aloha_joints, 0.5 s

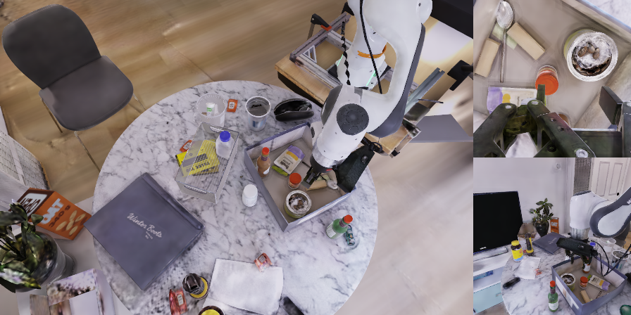R joints 15 16 7 -126 -8 140 108, 514 199 188, -1 -5 -100, 99 17 -1, 60. Camera 953 323 1073, -31 -34 -89, -73 68 0
[0.267, 0.278, 0.114, -2.192, -0.138, 2.452, 1.878, 0.69]

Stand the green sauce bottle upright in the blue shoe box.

[0.407, 0.377, 0.185, -1.890, -0.114, 2.267, 2.049, 0.68]
